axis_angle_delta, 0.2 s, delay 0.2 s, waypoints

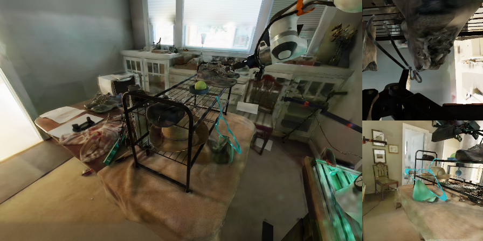R 618 -341 425, 92 0 -39, 1 100 4, 89. Camera 403 548 591, 43 -74 -52, -85 -52 2

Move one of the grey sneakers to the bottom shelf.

position: 5.8 -1.3 -3.4; rotation: -0.62 0.06 -0.78 3.9
